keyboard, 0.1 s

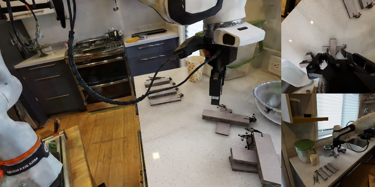R 191 277 398, 1 100 -1, 51 1 86, 58. Camera 369, -8 49 87, 99 17 0

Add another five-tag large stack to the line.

> d3 s3 e1 z6
